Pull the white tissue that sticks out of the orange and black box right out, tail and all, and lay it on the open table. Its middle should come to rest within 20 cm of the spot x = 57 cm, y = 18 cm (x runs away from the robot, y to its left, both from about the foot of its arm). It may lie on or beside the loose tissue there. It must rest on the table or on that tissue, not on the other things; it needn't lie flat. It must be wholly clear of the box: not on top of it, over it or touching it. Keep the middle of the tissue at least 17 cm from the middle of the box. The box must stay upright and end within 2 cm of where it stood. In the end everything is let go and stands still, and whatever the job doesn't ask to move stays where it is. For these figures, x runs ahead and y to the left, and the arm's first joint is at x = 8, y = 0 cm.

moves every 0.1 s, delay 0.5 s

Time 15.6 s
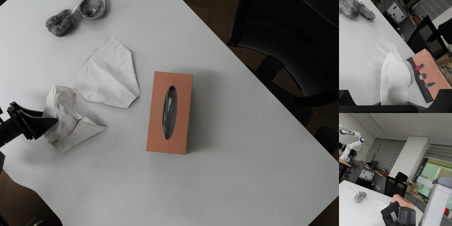C585 R413791273578524558553425460046

hold
hold
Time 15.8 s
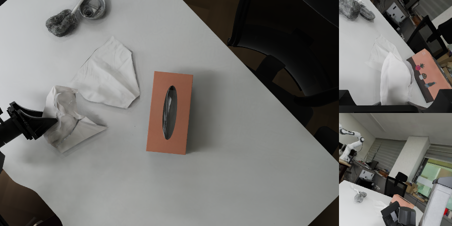C585 R413790273578524558553426460046

hold
hold
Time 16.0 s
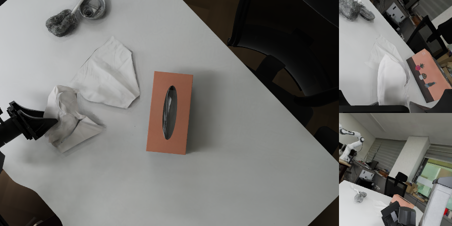C585 R413790273578524558553426459065

hold
R496498496
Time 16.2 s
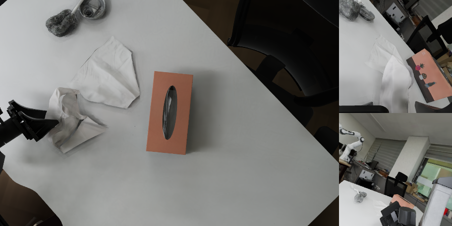C585 R413791273578524558553426459075

R491496493
R482490485
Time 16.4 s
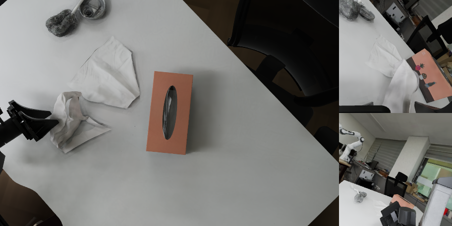C585 R413791273578524558553426459074

R475481481
R471468479
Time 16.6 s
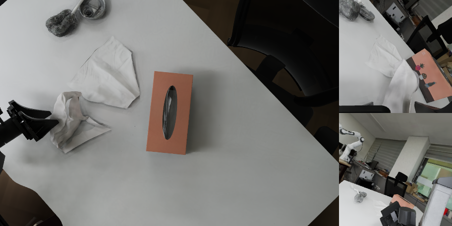C585 R413791273578524558553426459074

R471459480503502500500
R477460482503502500500
R483466481501503500500
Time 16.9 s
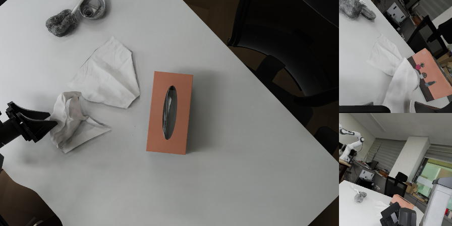C585 R411791272577525558553425461074

R491476483498503499500
R495483485497503499500
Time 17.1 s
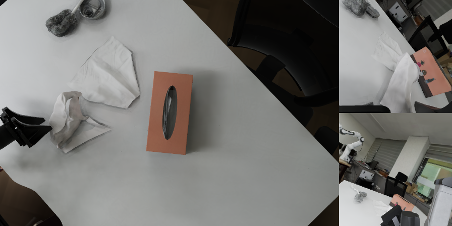C585 R406790268577525559554424463074

R499490489496503499500
R501495491497502499500
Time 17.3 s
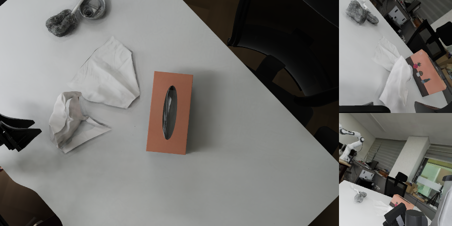C585 R401783266576524561554426461074

R502497494497502499500
R502496496
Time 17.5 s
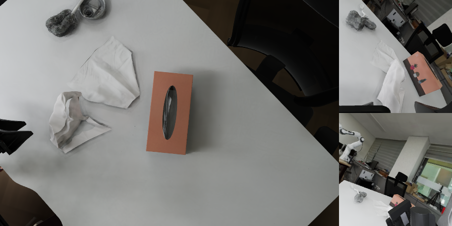C585 R397778264576522561555427459074

R502496497
R501495498
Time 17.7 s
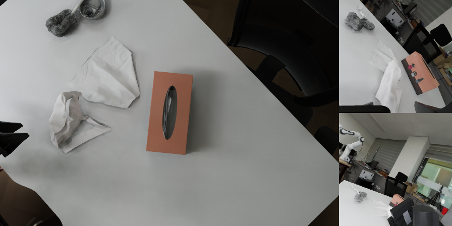C585 R396775262577522560554427459074

R501495499
R501495500
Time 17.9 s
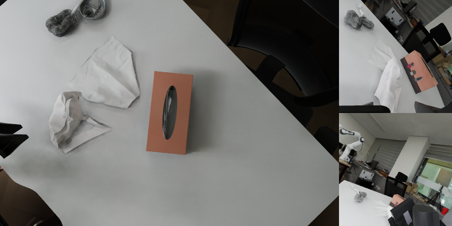C585 R396776262577523559553426459074

R501498499
hold
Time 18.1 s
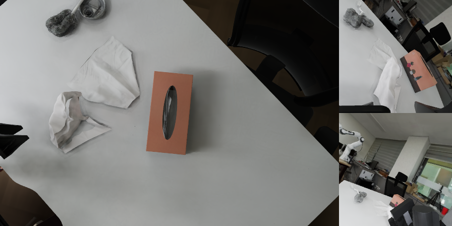C585 R396776261578523559553425460074

hold
hold
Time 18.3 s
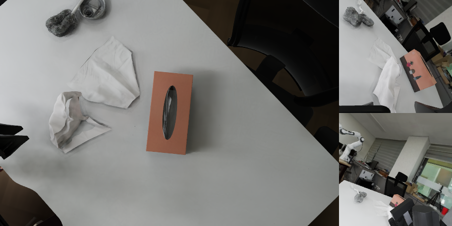C585 R396775261578523558553425460074

hold
hold
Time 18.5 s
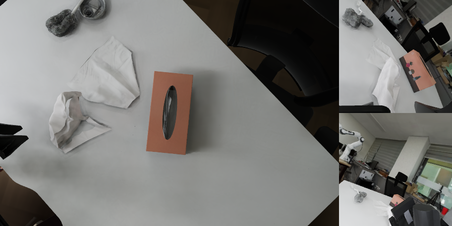C585 R396775261578523558553425460074

hold
hold
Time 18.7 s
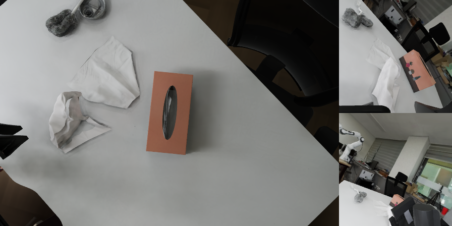C585 R396775261578523558552425460074

hold
hold
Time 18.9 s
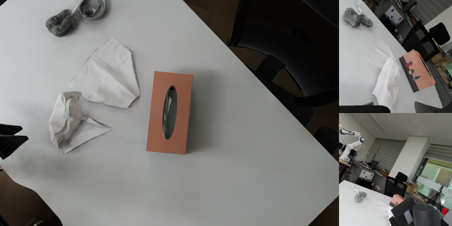C585 R396775261578523558552425460074

hold
hold
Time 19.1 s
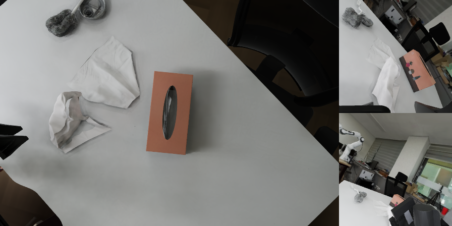C585 R396775261578523558552425460074

hold
hold
